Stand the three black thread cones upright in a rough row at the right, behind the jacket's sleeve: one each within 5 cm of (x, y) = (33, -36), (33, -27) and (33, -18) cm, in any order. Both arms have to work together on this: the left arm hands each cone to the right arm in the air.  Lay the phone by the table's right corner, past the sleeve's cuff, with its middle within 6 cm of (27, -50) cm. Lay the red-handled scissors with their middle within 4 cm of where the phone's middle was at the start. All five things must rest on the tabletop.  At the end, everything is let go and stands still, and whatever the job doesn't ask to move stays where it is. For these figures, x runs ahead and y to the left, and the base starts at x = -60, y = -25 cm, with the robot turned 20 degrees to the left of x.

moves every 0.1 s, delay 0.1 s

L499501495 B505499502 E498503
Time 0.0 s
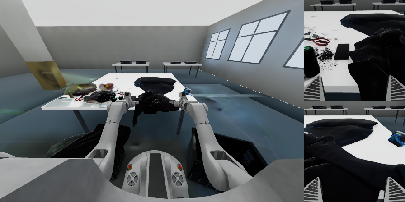C530 R560611441498542591600500502119e551592283 L449613440499544590600501501118e437591284 E500530

L498500490 B510498501
L498502487 B515497500
L497503487 B519497500
L497503487 B521496500
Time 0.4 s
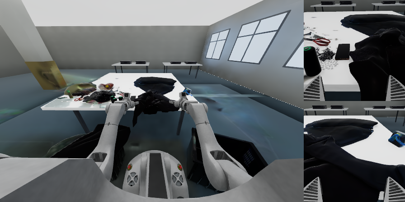C530 R557608437499542591600500501119e548589279 L445609434499544590600501501118e434590278 E500530

L498502487 B521496500
L498502487 B522495500
L498503487 B522495500
L498503487 B522495500
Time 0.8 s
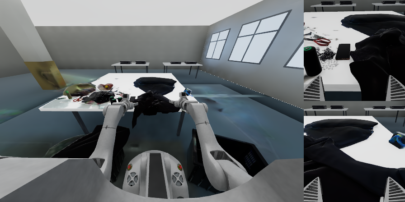C530 R562613440498542591600500502119e554594282 L449614431498544590600502502118e440596276 E500530

L499502487 B522495500
L499502487 B522495500
L499503487 B522496500
L498503487 B522496500
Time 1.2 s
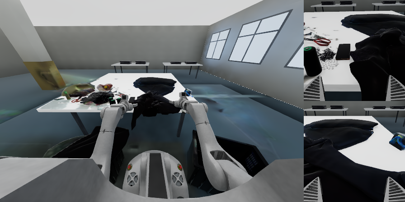C530 R561609442499542591600500501119e552590284 L447610429499544590600502501118e437595275 E500530

L498502487 B522496500
L499502487 B522495500
L499503487 B522495500
L499503486 B522495500
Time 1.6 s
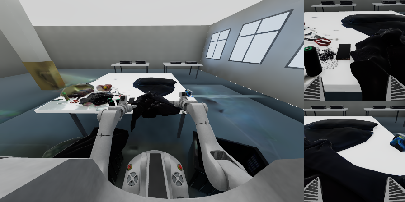C530 R562612440498542591600500502119e554593282 L447613421498544590600502501118e438598268 E500530

L499502486 B522495500
L499502487 B522495500
L499502487 B522495500
L499503487 B522495499
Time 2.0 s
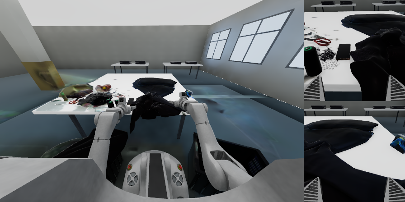C530 R560612439500542591600500500119e549593281 L444613418500544590600502499118e432599265 E500530

L499503487 B522495500
L499502487 B522496500
L499502487 B522496500
L499502487 B522496500
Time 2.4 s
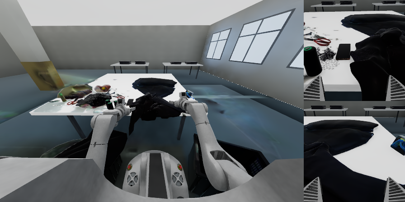C530 R562611441499542591600500501119e553592284 L445612414498544590600502501118e436599261 E500530

L499503486 B522495500
L499502486 B522495500
L499502487 B522495500
L499502487 B522495500
